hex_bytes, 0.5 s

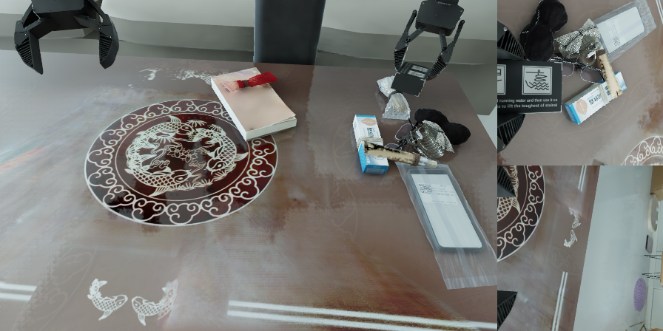R -277 302 453, 15 58 -80, -98 0 -18, 94. L 360 406 630, -32 78 -54, -85 2 53, 58. Camera 493, 0 75 66, 100 -1 0

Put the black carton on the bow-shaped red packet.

8008008008008008000009D7DF395C6946E0A11770
